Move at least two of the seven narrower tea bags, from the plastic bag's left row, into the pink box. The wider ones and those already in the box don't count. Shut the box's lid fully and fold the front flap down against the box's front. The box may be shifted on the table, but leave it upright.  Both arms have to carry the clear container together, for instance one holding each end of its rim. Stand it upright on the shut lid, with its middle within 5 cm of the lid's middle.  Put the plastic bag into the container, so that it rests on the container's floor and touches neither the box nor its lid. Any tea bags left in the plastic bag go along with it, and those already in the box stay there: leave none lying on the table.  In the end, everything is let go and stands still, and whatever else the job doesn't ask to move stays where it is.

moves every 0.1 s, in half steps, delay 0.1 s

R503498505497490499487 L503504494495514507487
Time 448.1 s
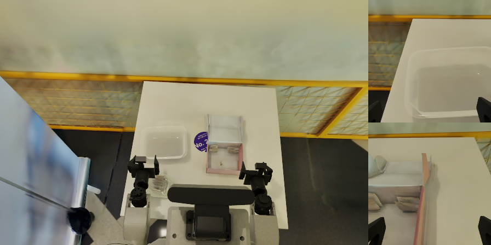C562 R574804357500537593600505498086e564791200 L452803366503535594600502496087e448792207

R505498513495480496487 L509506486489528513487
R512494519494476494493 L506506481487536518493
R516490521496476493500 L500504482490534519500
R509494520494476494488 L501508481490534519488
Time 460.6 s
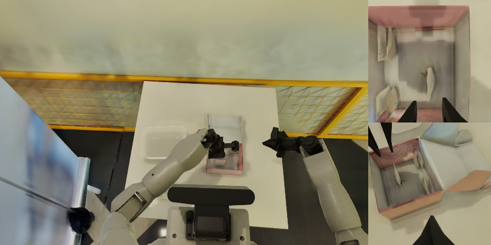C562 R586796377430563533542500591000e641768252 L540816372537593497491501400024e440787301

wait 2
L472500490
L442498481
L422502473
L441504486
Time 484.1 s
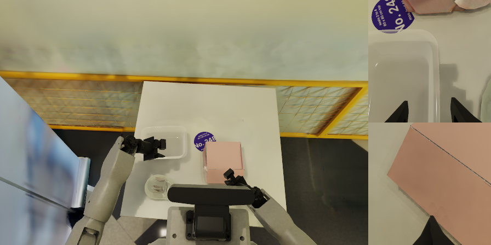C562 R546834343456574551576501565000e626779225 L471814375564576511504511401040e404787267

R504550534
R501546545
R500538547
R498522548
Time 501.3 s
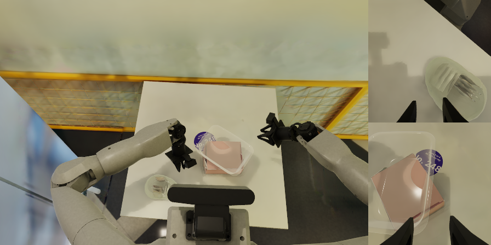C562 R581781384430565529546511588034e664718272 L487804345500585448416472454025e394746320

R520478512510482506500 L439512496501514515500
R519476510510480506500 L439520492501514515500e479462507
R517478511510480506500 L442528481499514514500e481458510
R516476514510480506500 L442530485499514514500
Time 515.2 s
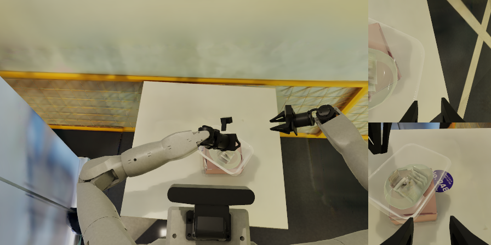C562 R589770388415552508510501599034e661719279 L553779368566573514574439471022e416758326

hold
hold
hold
hold
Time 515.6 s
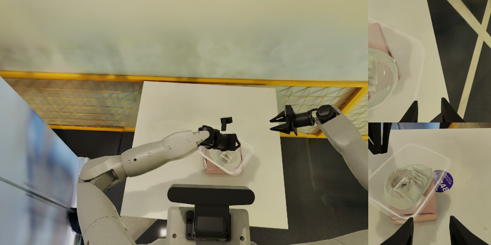C562 R589770388415552508510501599034e661719279 L553779368566574514574439471022e416758326

hold
hold
hold
hold
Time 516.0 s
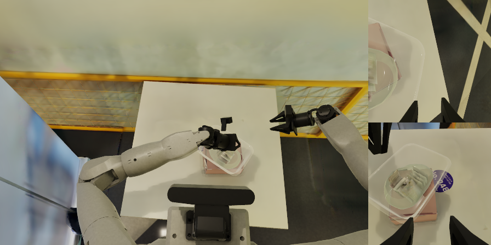C562 R589770388415552508510501599034e661719279 L553779368566574514574439471022e416758326

hold
hold
hold
hold
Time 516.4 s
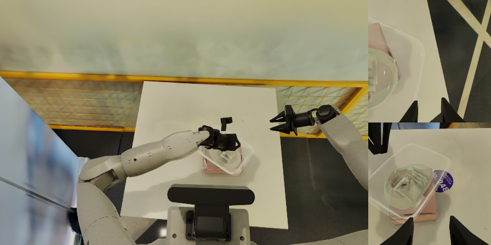C562 R589770388415552508510501599034e661719279 L553779368566574514574439471022e416758326

done
